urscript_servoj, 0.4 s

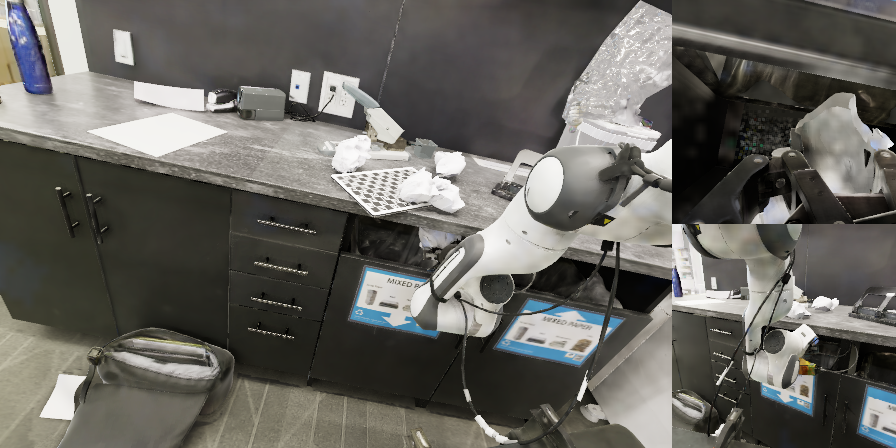R joints -12 77 -1 -94 1 237 -10, 729 -175 -150, 88 -23 -41, 17 97 -17, 40. Camera 35 370 368, 81 -25 -53, -18 -97 19
servoj([-0.2133, 1.3359, -0.0211, -1.6400, 0.0241, 4.1352, -0.1749])
rq_move(140)

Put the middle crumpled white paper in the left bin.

servoj([-0.2103, 1.3414, -0.0117, -1.6371, 0.0504, 4.1713, -0.1768])
rq_move(1)
